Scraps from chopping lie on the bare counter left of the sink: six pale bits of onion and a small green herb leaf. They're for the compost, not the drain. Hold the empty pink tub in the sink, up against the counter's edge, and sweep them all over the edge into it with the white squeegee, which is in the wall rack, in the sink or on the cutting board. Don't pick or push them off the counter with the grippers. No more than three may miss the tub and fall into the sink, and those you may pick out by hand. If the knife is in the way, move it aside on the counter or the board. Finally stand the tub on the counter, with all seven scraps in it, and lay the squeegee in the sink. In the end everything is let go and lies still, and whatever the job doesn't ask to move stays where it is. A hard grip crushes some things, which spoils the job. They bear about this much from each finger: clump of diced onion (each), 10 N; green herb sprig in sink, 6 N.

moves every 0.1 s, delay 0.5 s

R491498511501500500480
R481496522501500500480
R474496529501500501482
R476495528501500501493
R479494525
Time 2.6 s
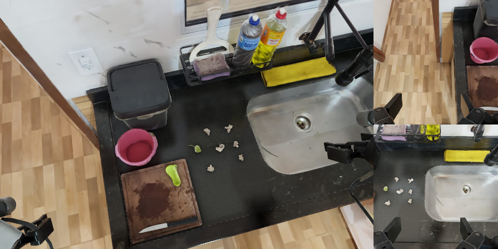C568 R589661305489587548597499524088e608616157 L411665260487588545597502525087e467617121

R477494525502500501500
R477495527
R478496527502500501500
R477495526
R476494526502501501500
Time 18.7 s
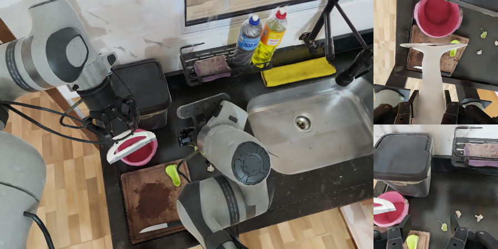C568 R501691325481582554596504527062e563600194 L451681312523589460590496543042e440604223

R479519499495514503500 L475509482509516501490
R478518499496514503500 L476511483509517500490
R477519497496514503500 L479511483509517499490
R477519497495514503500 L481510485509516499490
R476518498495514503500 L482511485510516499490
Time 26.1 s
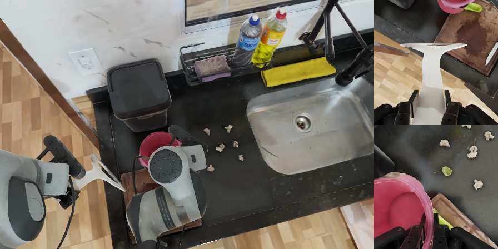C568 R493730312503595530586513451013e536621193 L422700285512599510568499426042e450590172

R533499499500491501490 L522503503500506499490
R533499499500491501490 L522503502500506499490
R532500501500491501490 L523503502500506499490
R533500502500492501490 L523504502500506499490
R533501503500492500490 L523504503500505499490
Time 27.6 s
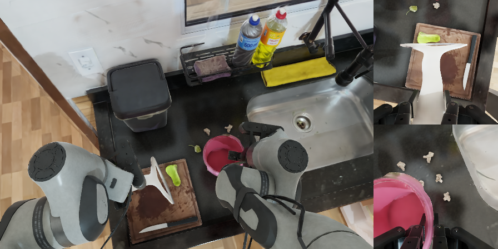C568 R546731316489595528599514493013e567595214 L459705286520598506540497408042e451590173

R530504512500494500490 L520511505500501499490
R530503512500494501490 L521512505
R530503512500494501490 L520512505
R529504513500494500490 L519513506
R529504514499495500490 L519514506
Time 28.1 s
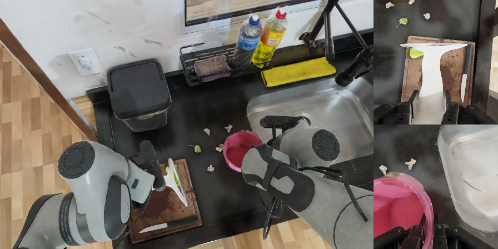C568 R564733323486595527599514504013e578592224 L471709288521598505533497406042e451590178

R529504514499495501490 L519515505
R530503516500495501490 L519515505
R528503515500495500490 L518515505
R527504515499495500490 L515518505
R528504516499496500490 L512520504
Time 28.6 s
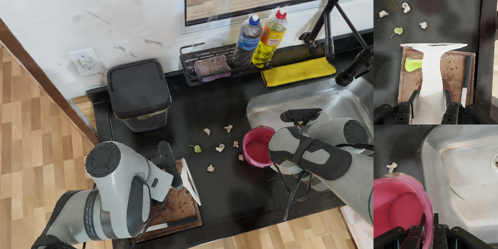C568 R579734329483595526598514512013e587592232 L480715289521598505533497406042e452590184

R528504517500497500490 L511521504
R521516513500497500490 L507512503
R515527509499497500490 L503503502
R511529508 L500498501
R507529506
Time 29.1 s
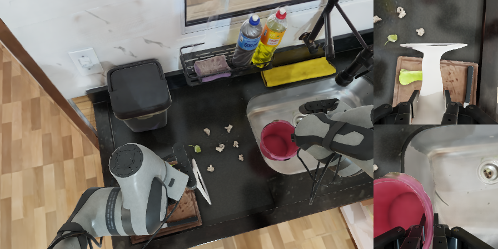C568 R595735337481595524597514520013e600594240 L488724291521598505533497406042e453591192

R500530502
R497535499
R500536501
R502533502
R500529502
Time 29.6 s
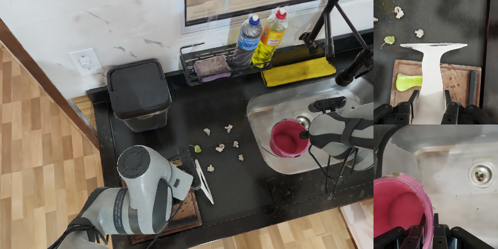C568 R604748341480595523596514523013e615602253 L490727291521598505533497406042e454592197

R498520501
R496515500
R493513499
R492514498
R493511499
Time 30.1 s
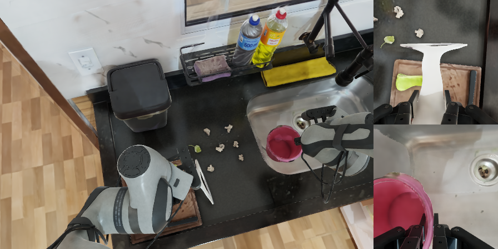C568 R604765341480595523596514523013e621610263 L490727291521598505533497406042e454592197

R495508499
R496507499
R496508499
R496508499
R495507499
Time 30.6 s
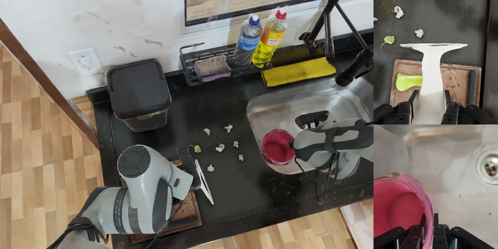C568 R601770341480595523596514523013e622615269 L490727291521598505533497406042e454592197

R496505499
R498503500
hold
hold
R498501499
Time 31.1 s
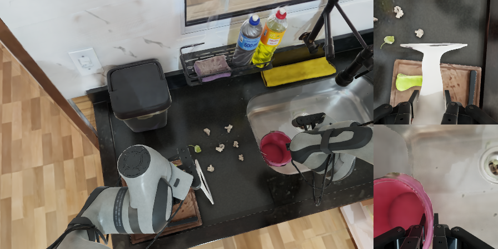C568 R599774340480595523596514523013e622618271 L490727291521598505533497406042e454592197

R498501499
hold
hold
hold
hold
L508503492500496500490
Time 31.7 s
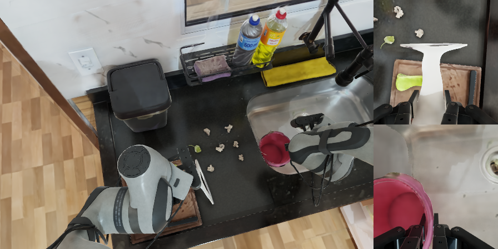C568 R599774340480595523596514523013e622618272 L490727291521598505533497406042e454592197

L517506484500491499490
L514511486501494500490
L504513494
L499513503
L503513504
L516507508
L526503511
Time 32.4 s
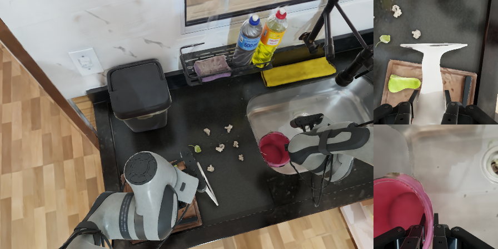C568 R599774340480595523596514523013e622618272 L495730287521598506540497408042e455592197

L533500515
L529500515
L526500514
L528501513
L529501514
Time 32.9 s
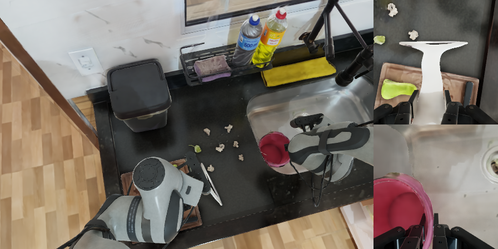C568 R599774340480595523596514523013e622618272 L500734290521598506540497408041e456594203

L528501514
L525500513
L521500510
L516500508
L508501505
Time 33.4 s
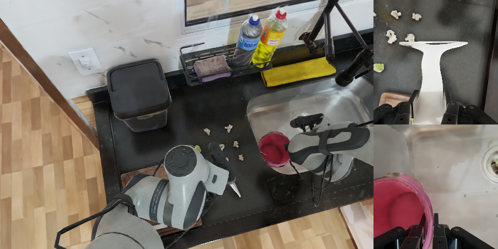C568 R599774340480595523596514523013e622618272 L516734297521597507540497408041e459598211

L506500504
L507500504
L509500504
L508501504
L505500504
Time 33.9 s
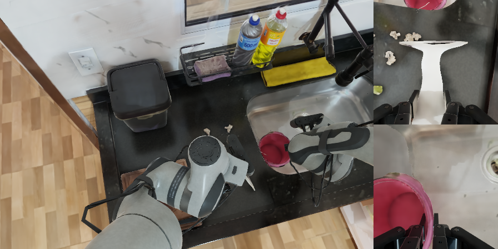C568 R599774340480595523596514523013e622618272 L526735301521598506540497409041e462601217

L506500503
L506500503
L505501503
L502500502
hold
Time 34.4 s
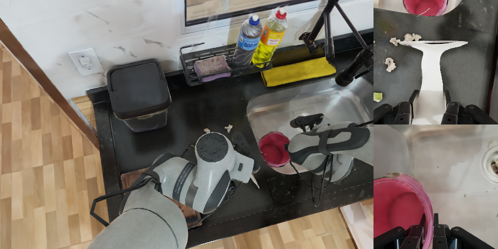C568 R599774340480595523596514523013e622618272 L530735303521598506540497409041e464603219

hold
hold
R497500508 L500500500
R494500516 L501500500
R491500513 L513504506501500496490
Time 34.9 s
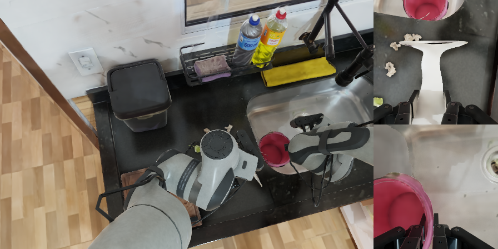C568 R599774340480595523596514523013e622618272 L532735304521598506540497409041e465604221

R492501503 L525509511503500492490
R497501496 L532513515504500490490
R499500498 L530513514504500491490
L523497512504500492490
L517485508503500493490
L492480502501501498490
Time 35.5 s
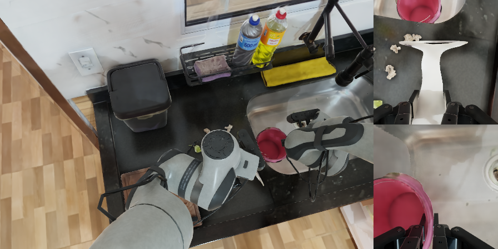C568 R596774344480595523596514524013e620619274 L537736306526596508540497409041e465605222

L474482499499503503490
L463489499498503505490
L467493501498503504490
L468498500498504504490
L467498501498504504490
